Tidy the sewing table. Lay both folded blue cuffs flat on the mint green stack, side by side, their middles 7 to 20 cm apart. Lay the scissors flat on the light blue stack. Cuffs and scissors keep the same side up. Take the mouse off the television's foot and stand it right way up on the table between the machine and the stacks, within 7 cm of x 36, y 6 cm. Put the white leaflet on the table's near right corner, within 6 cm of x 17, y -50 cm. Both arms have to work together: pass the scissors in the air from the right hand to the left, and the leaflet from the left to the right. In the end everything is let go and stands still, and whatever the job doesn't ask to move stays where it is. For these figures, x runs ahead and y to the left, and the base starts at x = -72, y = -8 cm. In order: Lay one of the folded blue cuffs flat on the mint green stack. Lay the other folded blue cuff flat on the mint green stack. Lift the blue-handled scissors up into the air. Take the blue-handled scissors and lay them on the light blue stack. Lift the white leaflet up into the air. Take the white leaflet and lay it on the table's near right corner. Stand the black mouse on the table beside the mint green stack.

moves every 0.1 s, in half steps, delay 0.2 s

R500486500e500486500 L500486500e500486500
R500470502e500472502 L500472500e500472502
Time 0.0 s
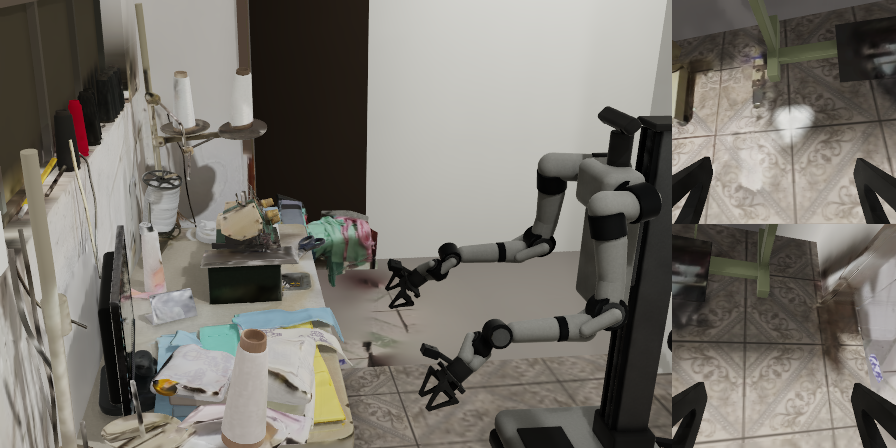C520 R543757787426566512494477597089e660704781 L554759641427566482494520598089e670705661

R500460502e500460502 L500460500e500462502
R500456502e500456500 L500456500e500456500
R500456502e500456500 L498454500e500456500
R500454500e500456500 L498454500e500456500
R500454500e500456502 L500456500e500456500
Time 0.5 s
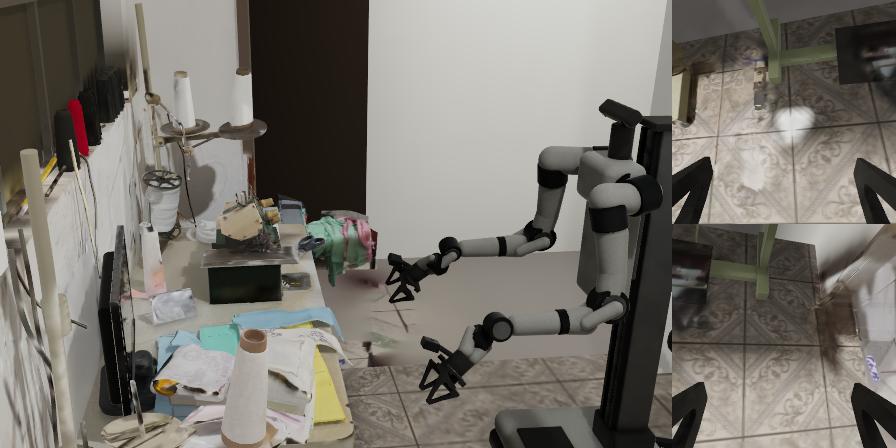C520 R543751787426566512494477597089e660699781 L554753641427566482494520598089e670700661

R500464500e500464502 L500464500e502464500
R500478502e500478500 L500478500e500478502
R500492500e500488500 L500490500e500490502
R502496502e500492500 Le500492502
Re500492500 Le500492502
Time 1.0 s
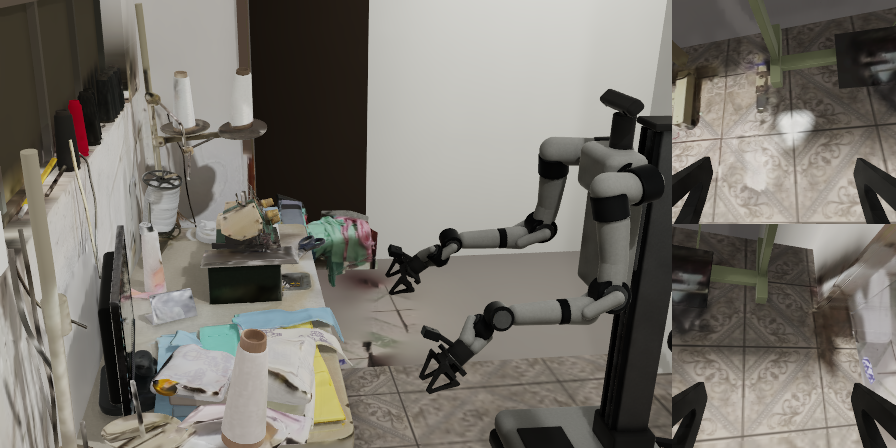C520 R543745787426566512494477597089e660693781 L554746641427566482494520598089e670693661

Re500492500 Le500492502
L500496500
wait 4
R506486504498494500500 L500484498498508496500
R513476511498490500500 L500470498499514492500
R528458524498480498500 L498446498497528486500
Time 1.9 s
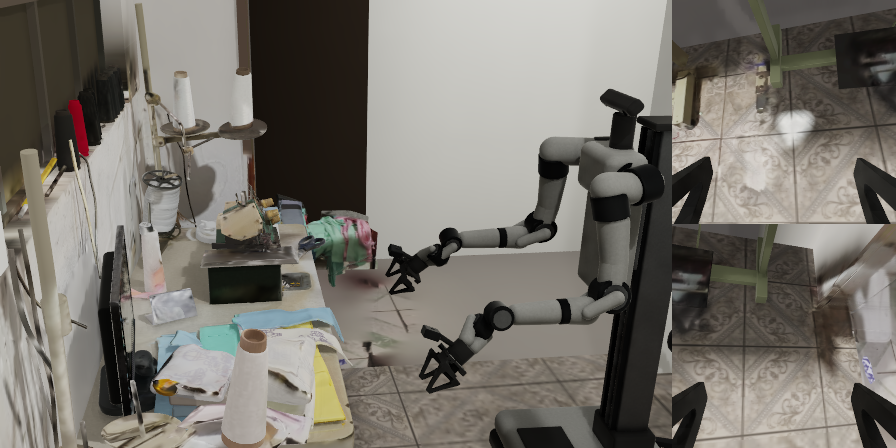C520 R543744787426566511494477597089e661692783 L555746641427566482494520598089e670693659

R542450533496474496500 L494426500495540484500
R553430548496466496500 L492408493493546481500
R561420550494460494500 L497406490492548477500
R563420549494458494500 L499402490492548475500
R561424544494460494500 L497400488492548477500
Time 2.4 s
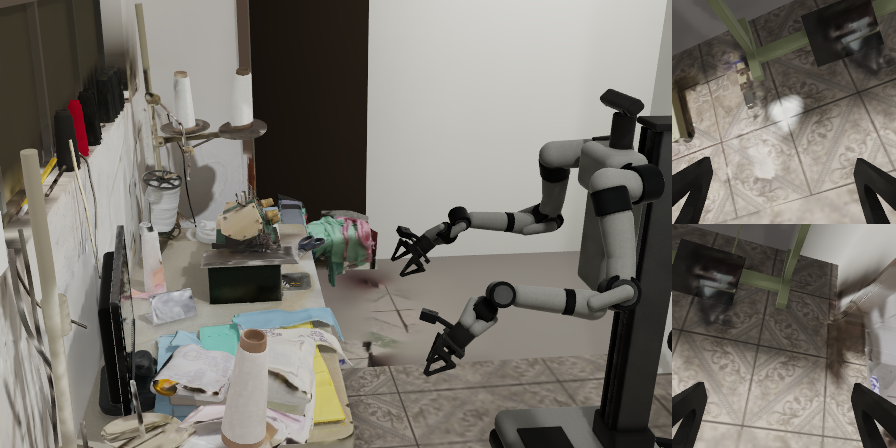C520 R551730793426567490472482594089e671688797 L555732641436577500525521594089e669683644

R560432536494462494500 L497400486492548477500
R556432534496462496500 L497402486492546477500
R554434530494462498500 L497410484491540481500
R552436530494464496500 L495418484491536483500
R552440530494466496500 L503418490491538481500
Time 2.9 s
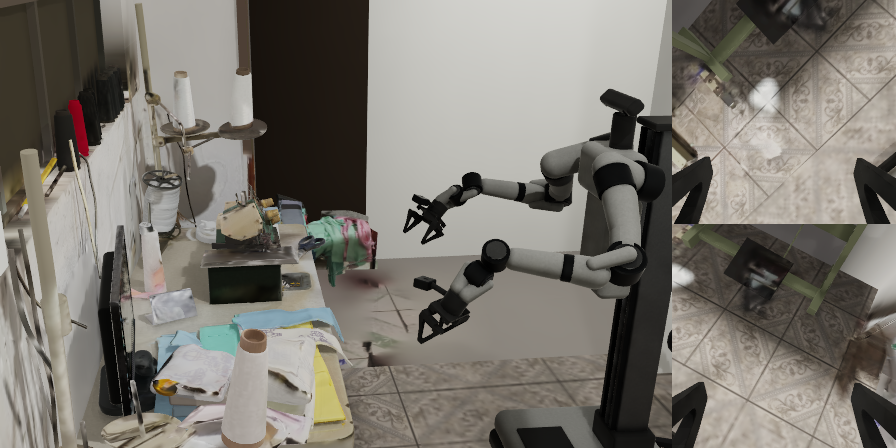C520 R565709805436568464442489581089e683676815 L556710641458589519565515574089e661656627

R550438534494466496500 L509414493493540479500
R551438540492466495500 L522392498493542481500
R549434540492466495500 L540384503491542479500
R545434537494468496500 L559404514493530485500
R544438533496470498500 L565424521496518494500
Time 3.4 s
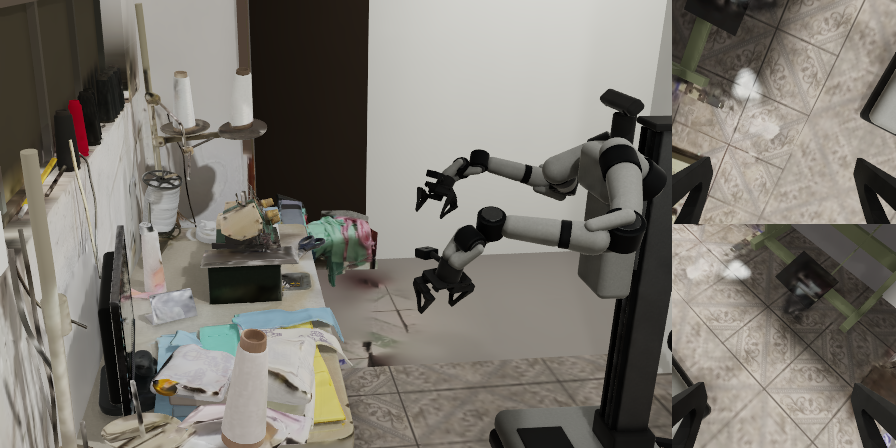C520 R578691812453567442419496559089e688669821 L560690640483595525589504546089e658636623

R536446529496476500500 L565452521498508496500
R528454526496480500500e499460520 L559472510
R519468517498484500500e501458520 L543480509
R515478515502488498500 L532486506e522464496
R510496507500494496500 L514494499e510476499
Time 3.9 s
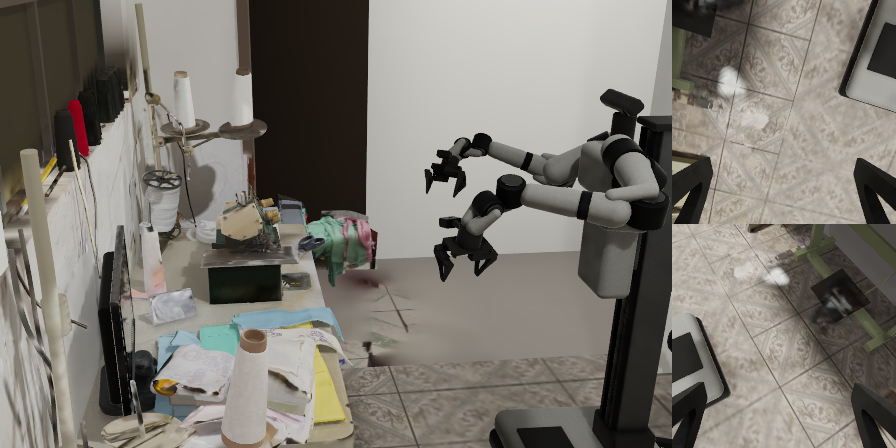C520 R587677819468564430409499540089e687663824 L574674646490597524594501535089e666622619

R506500506 L504494498
L496494500
L498494500
R502498504 L498494500
L498494500
L498494498
L498496500
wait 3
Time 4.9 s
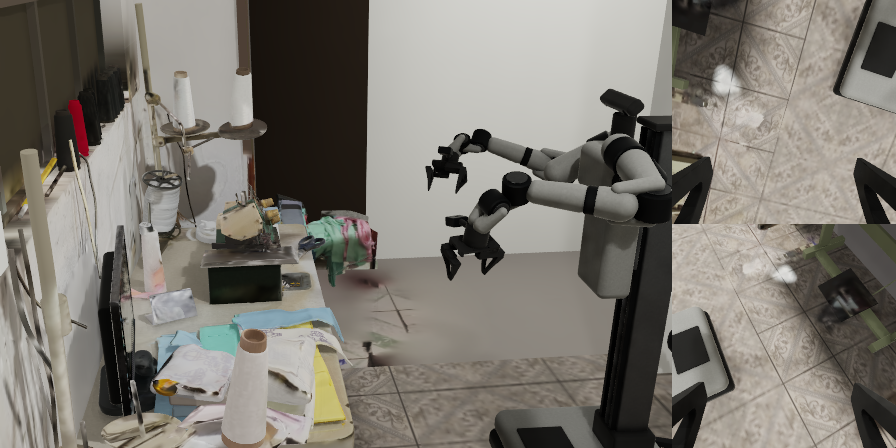C520 R588676820472565429407500537089e687659825 L577674647491597524594500535089e668619618

B505502499
B509505498
B513507497
B516508496
B517508497
B517508497
B517509497
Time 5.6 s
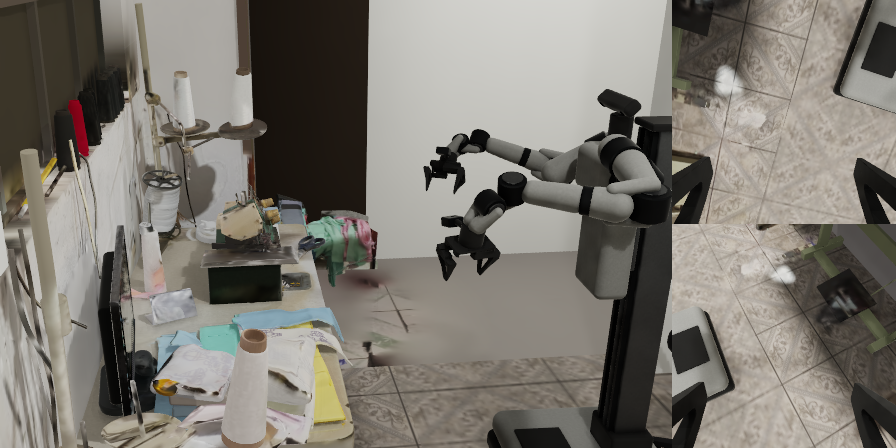C520 R586676820472565429407500537089e685660824 L574674646491597524594500535089e665619617

B517509496
B517509496
B517509496
B517508496
B517508497
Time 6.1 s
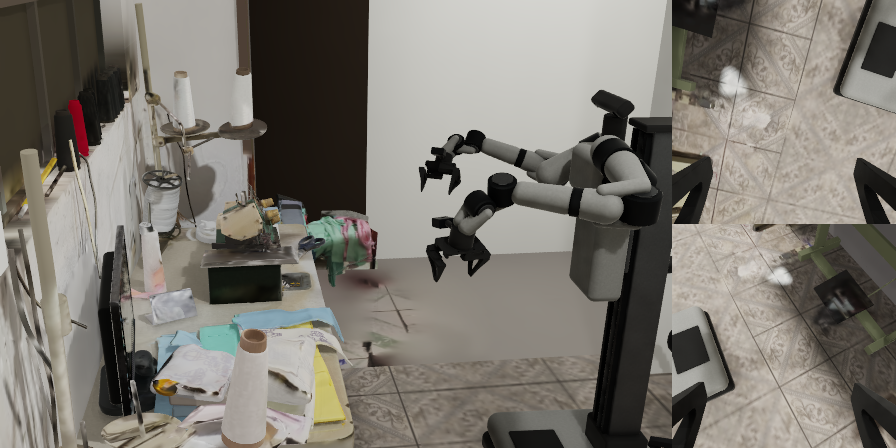C520 R582676818471565430408500538089e680660821 L568674644491597524594500534089e659619614

B517508497
B517509497
B517509497
B517509496
B517509496
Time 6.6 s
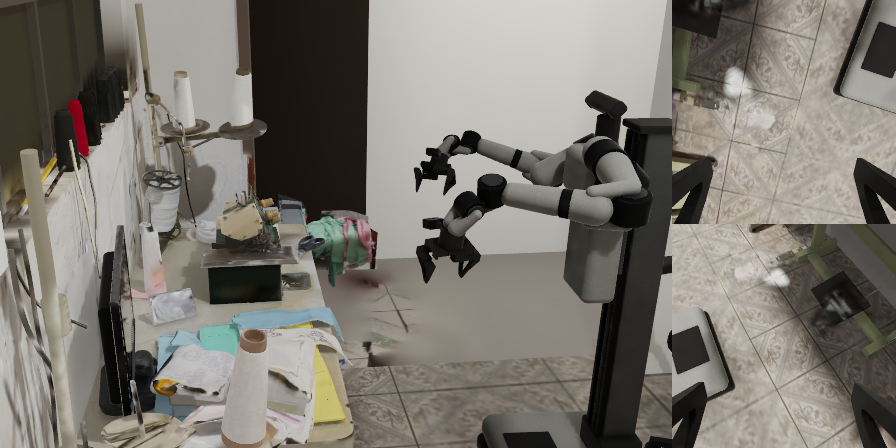C520 R577676816470565430408500539089e676660818 L562674642492597524594500533089e652619612

B517508496
B517508497
B517508497
B517509497
B517509497
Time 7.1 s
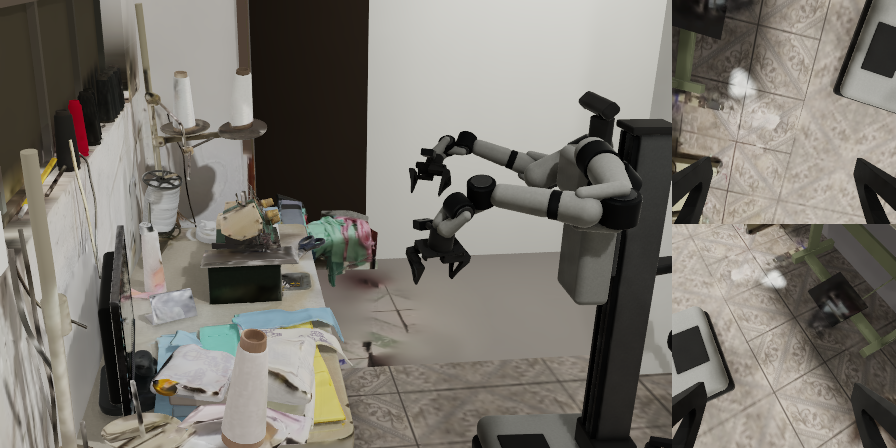C520 R573676814470565430408500540089e672660815 L556674640492597524595500532089e646619609

B517509496
B517509496
B517509496
B517509497
B517508497
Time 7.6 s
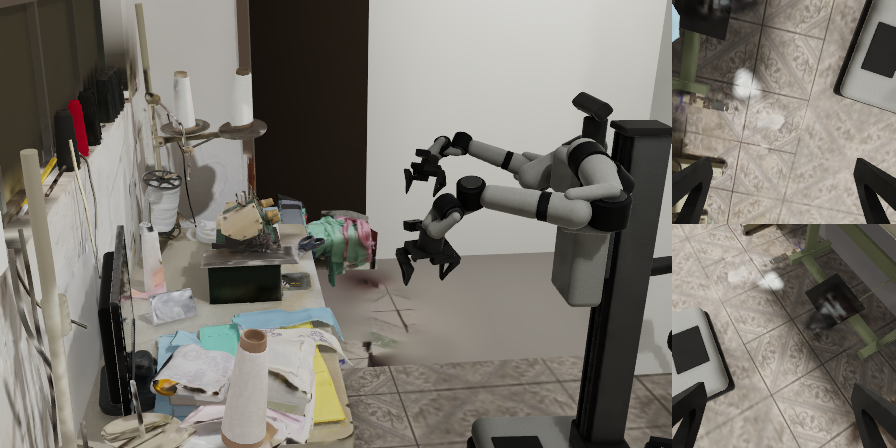C520 R569676812469565430409500541089e667660812 L550674639492597525595500531089e640619606

B517508497
B517508496
B517509496
B517509496
B517509497
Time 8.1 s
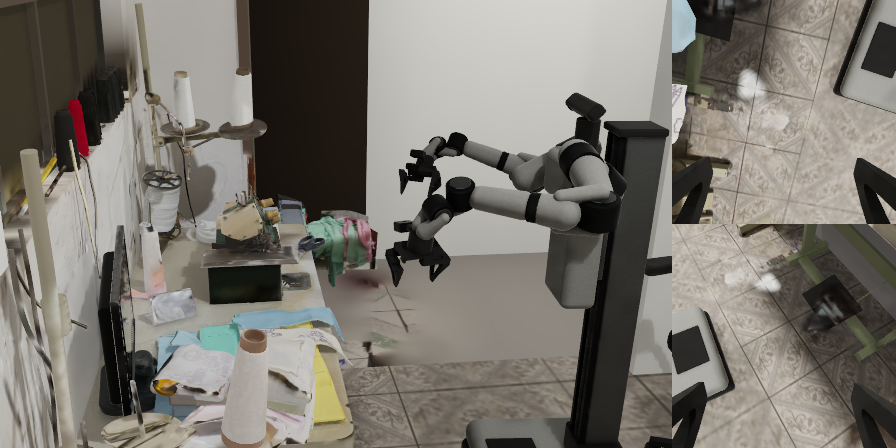C520 R564676810468565431409500542089e663660810 L544674637492597525595500530089e633619604

B517509497
B517508497
B517508497
B517508496
B517509496
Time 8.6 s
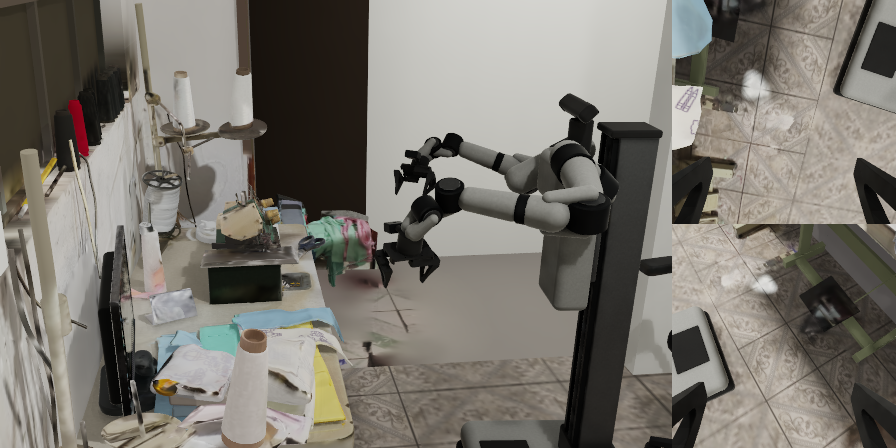C520 R560676808468565431410500543089e658660807 L538674635493597525596500529089e627619601

B517509496
B517509496
B517509497
B517509497
B517508497
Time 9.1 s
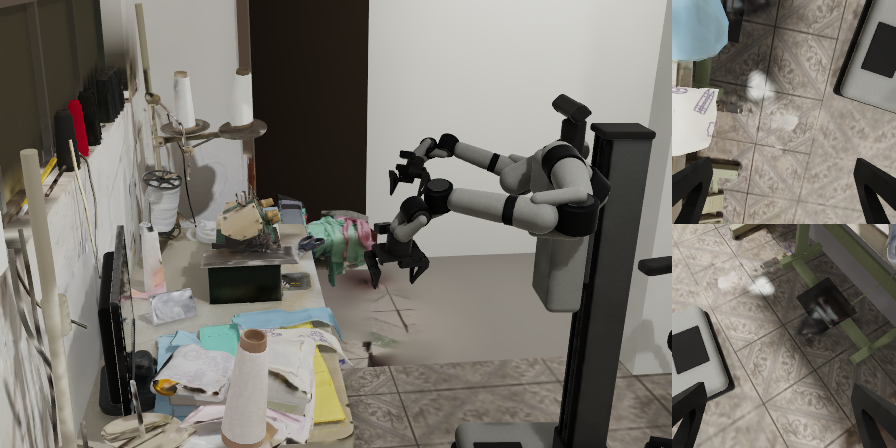C520 R555676807467565431410500543089e654660804 L531674634493597525596500528089e621619599

B517508496
B517508496
B517509497
B517509497
B517509497
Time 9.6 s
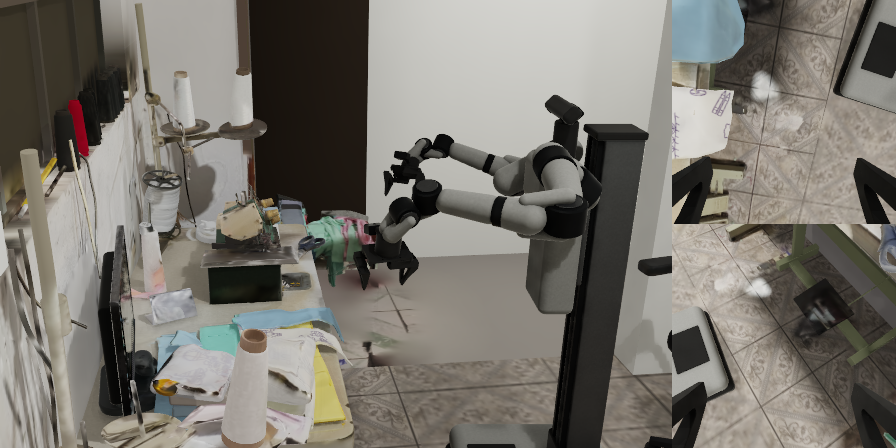C520 R551676805466565432410500544089e649660802 L525674633493597525596500528089e614619597

B517509496
B517509496
B517508496
B517508497
B517508497
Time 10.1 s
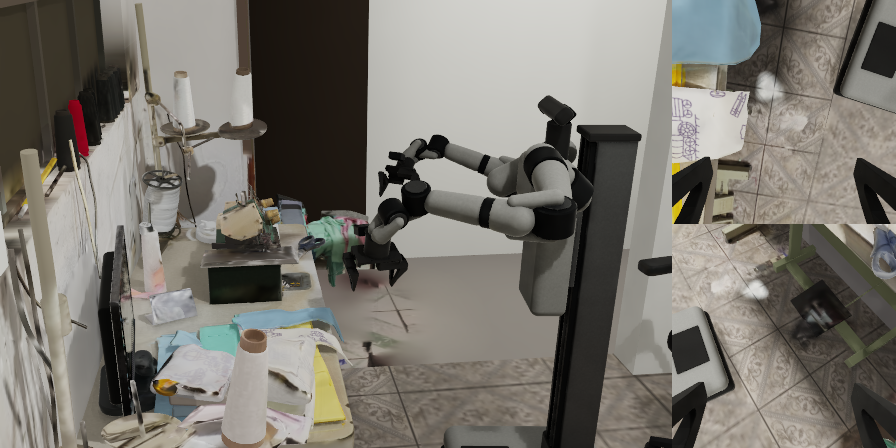C520 R546676803466565432411500545089e645660799 L519674631493597525596500527089e608619595

B517509497
B517509497
B517509496
B517509496
B517509496
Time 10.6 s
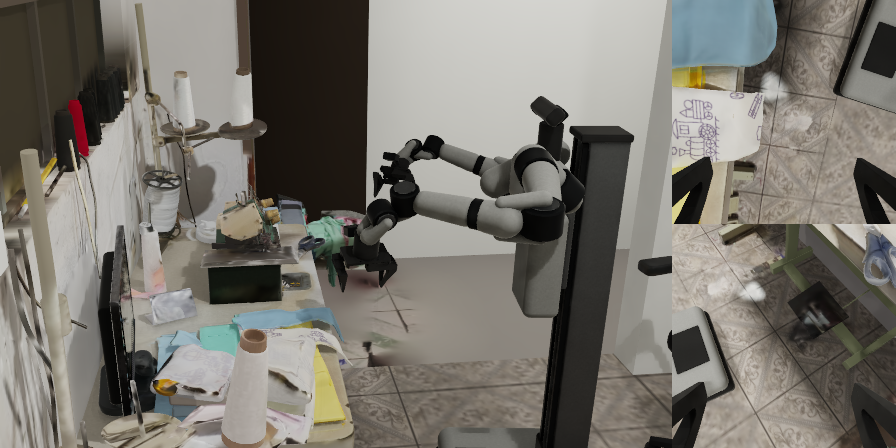C520 R542676802465565432411500546089e640660797 L513674630493597525597500526089e601619593

B517508497
B517508497
B517508497
B516509497
B516509496
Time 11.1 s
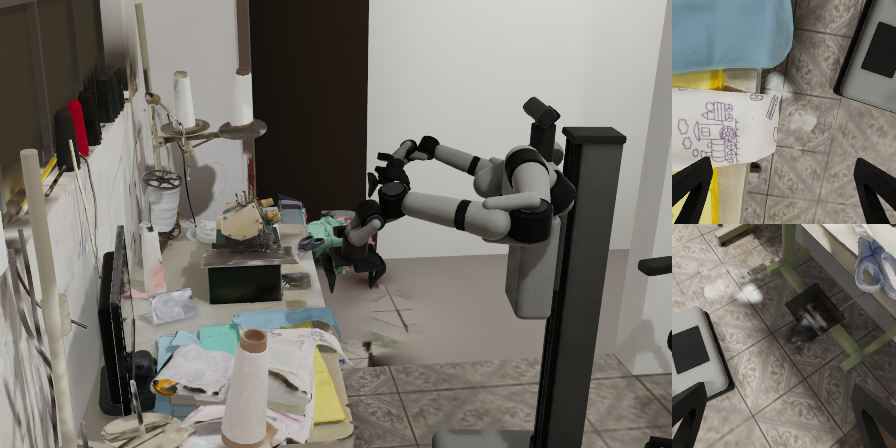C520 R537676800465565433412500547089e636660794 L507674629494597525597500525089e595619590

B517509496
B517509496
B517509496
B517509497
B517508497
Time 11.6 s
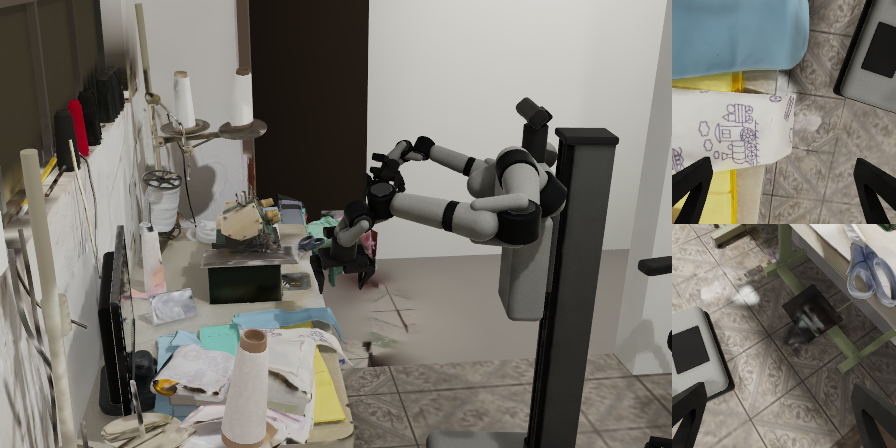C520 R533676799464565433412500548089e631660792 L501674627494597525597500524089e588619588

B517508497
B517508497
B517509496
B517509496
B517509497
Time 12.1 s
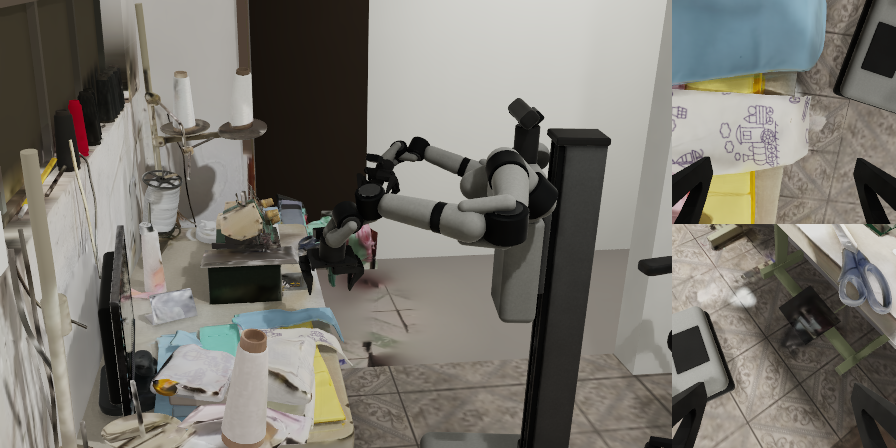C520 R528676797463565433412500548089e627660789 L495674626494597525597500523089e582619586

B517509497
B517509497
B517508496
B517508496
B517508496
